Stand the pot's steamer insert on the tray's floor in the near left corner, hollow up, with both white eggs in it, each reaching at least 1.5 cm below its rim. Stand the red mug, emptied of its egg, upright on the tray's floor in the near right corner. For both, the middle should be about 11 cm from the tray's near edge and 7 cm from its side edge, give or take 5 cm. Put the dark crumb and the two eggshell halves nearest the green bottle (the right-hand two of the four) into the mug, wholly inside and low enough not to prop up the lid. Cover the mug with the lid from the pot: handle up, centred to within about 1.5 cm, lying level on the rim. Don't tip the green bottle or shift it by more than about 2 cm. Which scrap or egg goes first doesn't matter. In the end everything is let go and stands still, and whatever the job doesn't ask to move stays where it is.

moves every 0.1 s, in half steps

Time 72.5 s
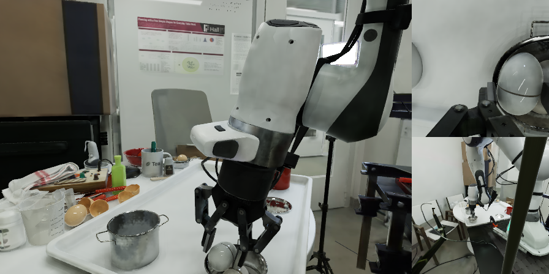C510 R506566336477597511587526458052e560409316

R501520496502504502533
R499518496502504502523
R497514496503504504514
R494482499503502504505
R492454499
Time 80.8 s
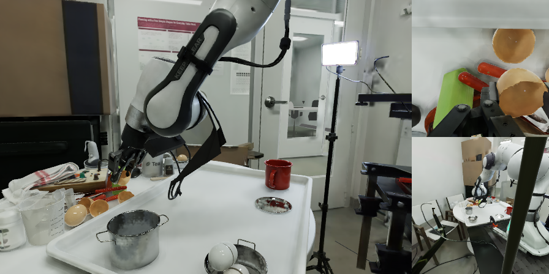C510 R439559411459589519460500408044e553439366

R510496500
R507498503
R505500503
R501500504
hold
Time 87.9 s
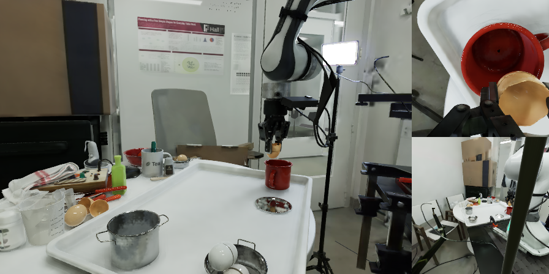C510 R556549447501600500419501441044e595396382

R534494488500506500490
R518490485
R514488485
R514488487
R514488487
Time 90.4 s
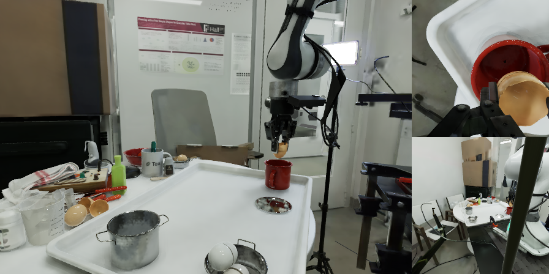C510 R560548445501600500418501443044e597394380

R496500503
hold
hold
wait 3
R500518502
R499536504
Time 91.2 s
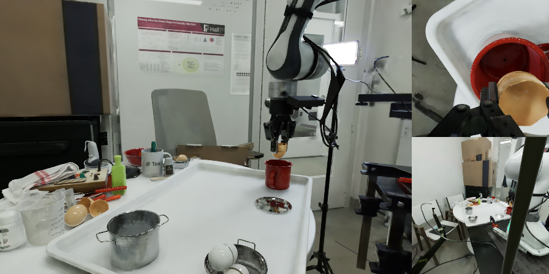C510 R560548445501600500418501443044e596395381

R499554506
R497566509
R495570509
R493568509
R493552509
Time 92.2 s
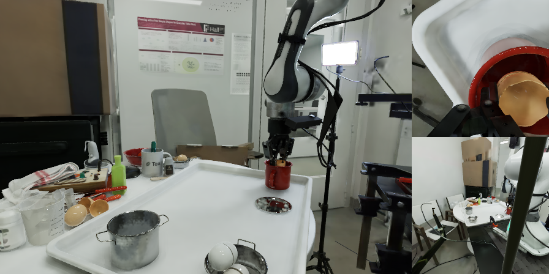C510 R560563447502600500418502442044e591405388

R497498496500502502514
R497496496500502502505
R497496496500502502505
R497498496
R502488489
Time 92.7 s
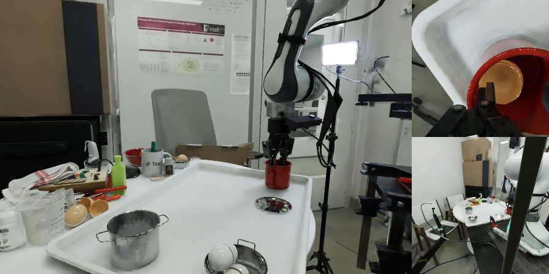C510 R560563447502600501418502443049e591405388

R507480483
R507460481498500502485
R506442479498500502485
R506424477498498500489
R505414473498494500500
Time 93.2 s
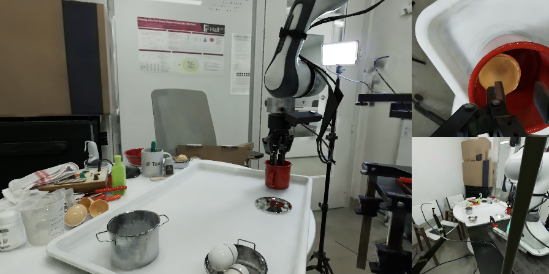C510 R559558447501600502418502443034e592402386

R499428449496474499500
R494446428496456499500
R489464411497440496500
R487474403497430496500
R485478403500426498500
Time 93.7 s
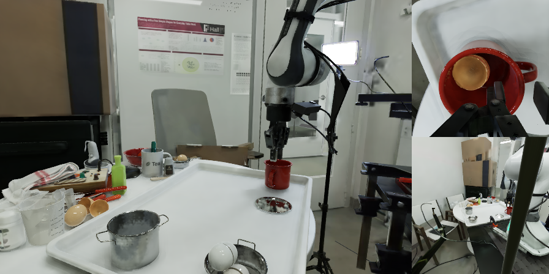C510 R555552437501600501438501422034e594395381

R484478407500424498500
R485486411502424500492
R483494414502424500492
R483510414502424500495
R483524414502424500500
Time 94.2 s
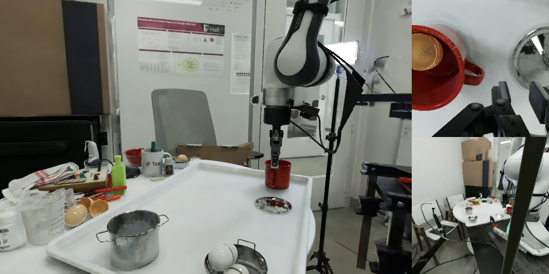C510 R550553422501600501479501402026e594394378

R482536418502428500500
R481548422500430500500
R485544438500444500500
R488538453500456500500
R495522472500472500500
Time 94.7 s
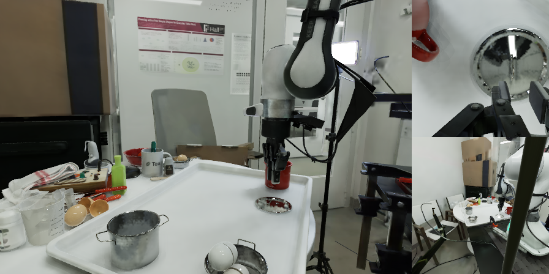C510 R546561410500600500514500401026e589397379

R500508488502482500500
R504500497502490502500
R502496502502492502500
R504498501502494500500
R504498499
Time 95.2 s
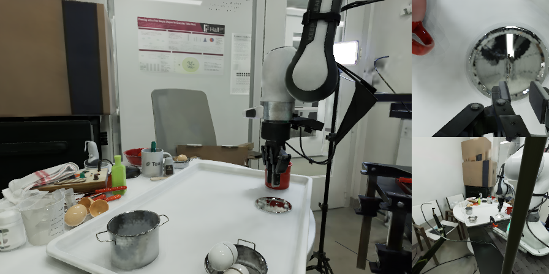C510 R545562409500600501519500402026e588398379

R504498499
R504498497
R502498498
R502498498
R501498496
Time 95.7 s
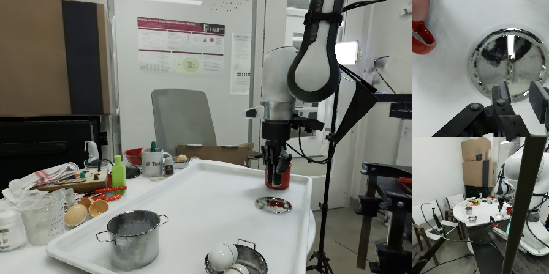C510 R546562409500600501521501402026e588398379

R501498496
R502498498
hold
hold
hold
hold
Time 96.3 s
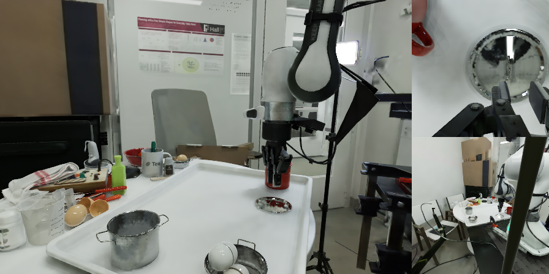C510 R546562409500600501520501402026e588398379

hold
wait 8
R498514500
R498530502
R496550503
R495570505
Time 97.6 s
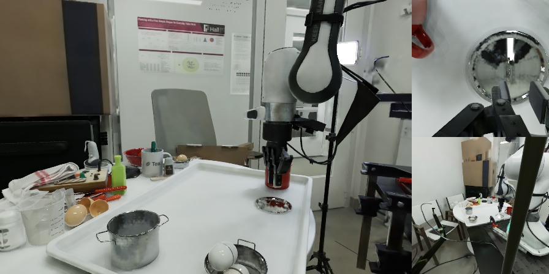C510 R547563409501600501520501402026e587399379

R493578505
R489580508
R488570510
R486558511
R488544510
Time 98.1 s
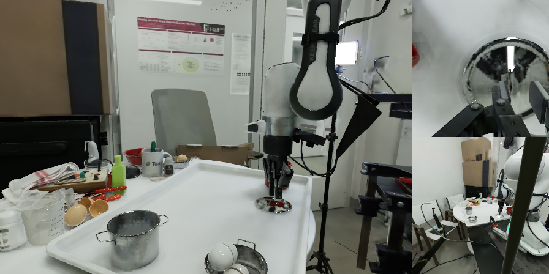C510 R547572408501600501520501402026e583405383

R490532510
R491524508
R491522508
R491520506
R493520505
R493520505500500502474
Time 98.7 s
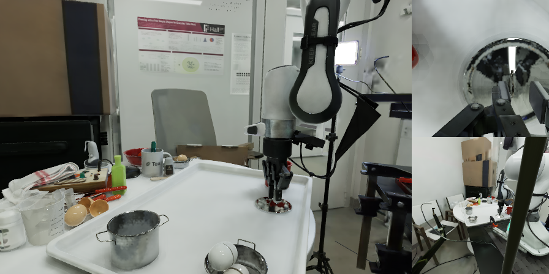C510 R547573409501600501520501402024e582407383

R493518505500500502474
R494514503500500500478
R496508503500500500488
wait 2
R500480500
R500456500
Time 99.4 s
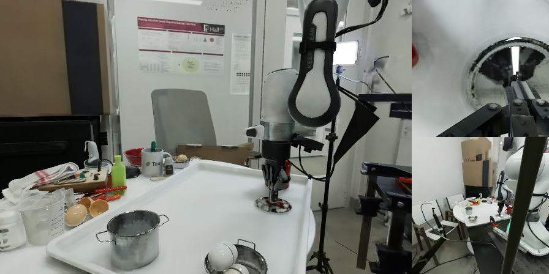C510 R546575409500600501520501402002e582407384

R500408500
R502362498
R517328515
R536308532
R563334572
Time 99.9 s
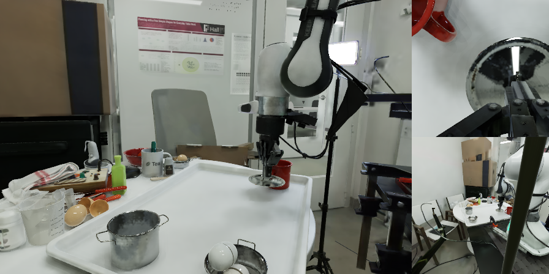C510 R543555416499600503519503402002e591396380

R581370604
R588428623
R583474632494496499498
R562514613494496499498
R542542594492496501498
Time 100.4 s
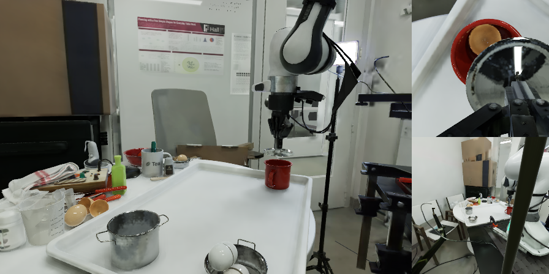C510 R557544440500600505518505402002e604391381

R520558555492496501498
R507566529492496501498
R500552512492496501498
R497536507496494503498
R499516506498494502498
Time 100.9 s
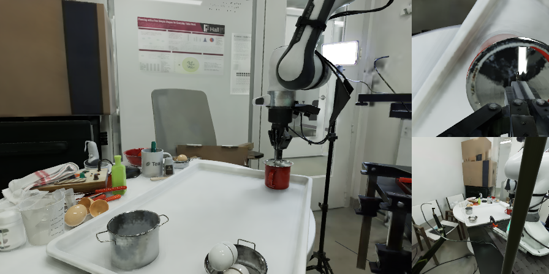C510 R559554446501600502518502402002e603399389

R501504504498494502498
R502504500
R502504500
R502504500
R502504500
R502504500
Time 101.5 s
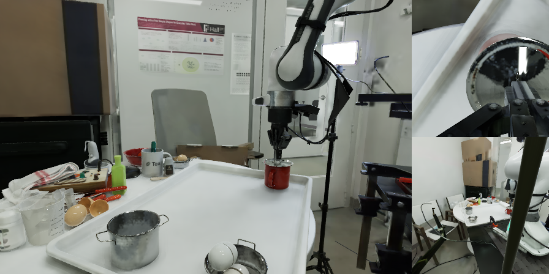C510 R559554446501600502520502402002e603399390

R504504497
R504504497
R504504497
R504504497498500502524
R504502497498500500524
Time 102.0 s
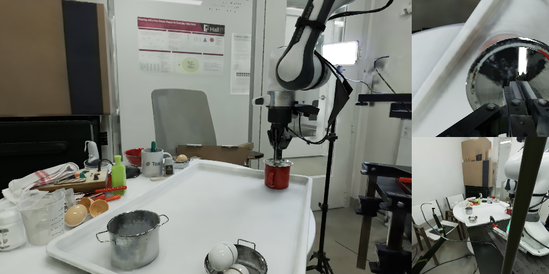C510 R559555446501600502520502402010e603399389

R501478496498500500521
R500446498498500502512
R481422463503492504500
R466402423503484504500
R449418369505474503500
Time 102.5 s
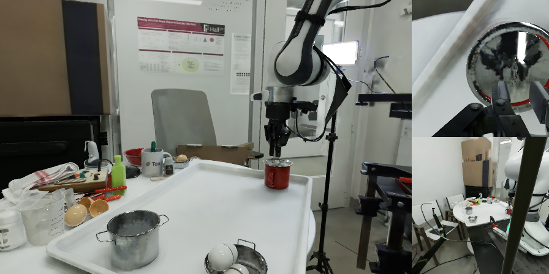C510 R554550443497600502524503403027e603397387

R441438332507466503500
R440462315511462502500
R441476309513460504500
R442482313513464504500
R443482321513464504500
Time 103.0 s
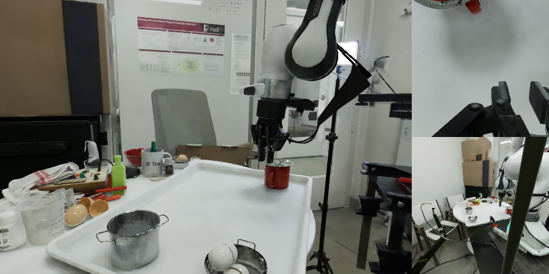C510 R540548415493600505546508411027e597391376

R442482327513466506500
R440480330513466506500
R438480330513466506520
R436482328514466508520
R434482329512466508516
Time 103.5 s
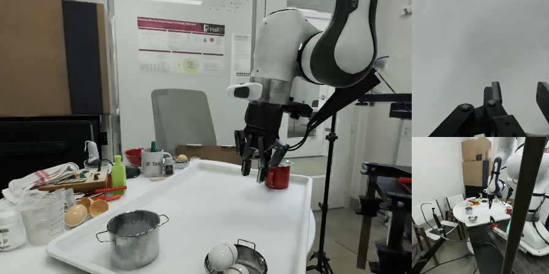C510 R525549381487599510568516428043e582390357

R434486327510466509507
R434498329510466509500
R434508331509466507500
R437524342509466507500
R434534353509468507500
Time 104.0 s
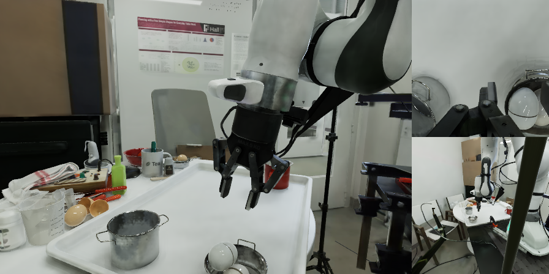C510 R512550349480597512583523449047e573392334

R444536388507478507500
R456534418505486505500
R472522456503494504500
R485510482
R493500495
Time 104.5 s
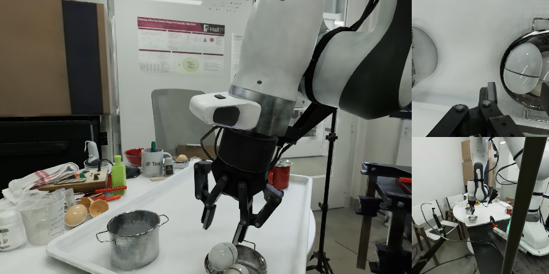C510 R505555336476596512587527459047e568398321

R497494496498506502500
R501492494498506502500
R503492491
R503492491
R505494491
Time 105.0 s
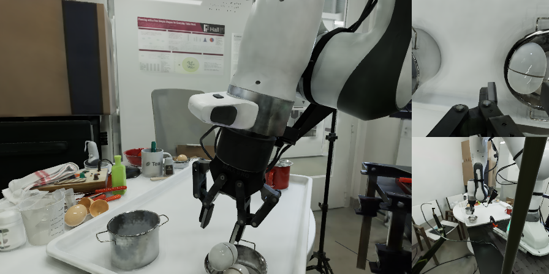C510 R504555336476596512586527458047e567399321

R505494493
R506494497
R506496501
R506496501
R506496501
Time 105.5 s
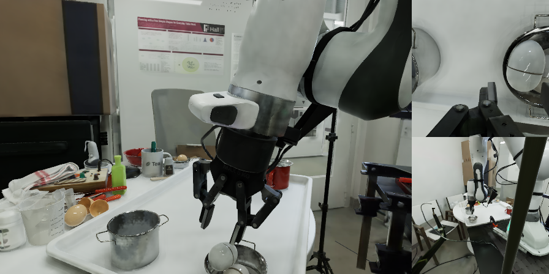C510 R505555336476596513586527457047e568399320

R504494499
R504494499
R502496500
hold
hold
